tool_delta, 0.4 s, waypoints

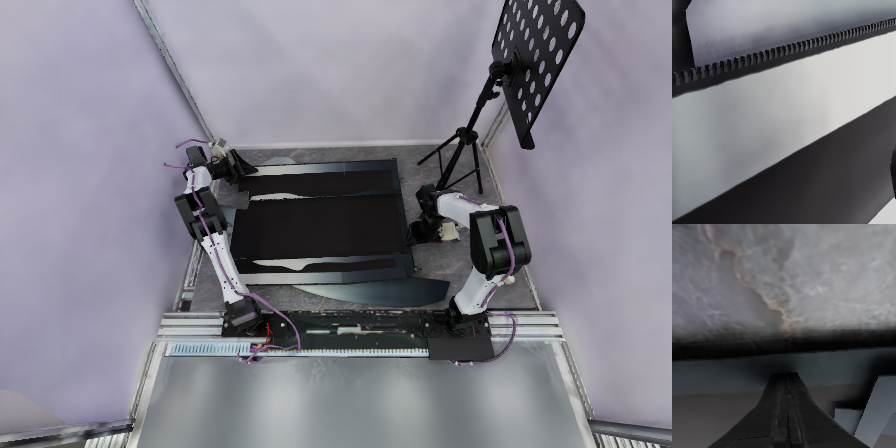R 224 923 443, -7 100 -7, 3 -7 -100, 0. L -372 892 749, 65 44 62, 66 -73 -17, 82. Camera 944, -3 87 50, 100 3 0

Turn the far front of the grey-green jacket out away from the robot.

R502502512498501499500 L500497505502501502501
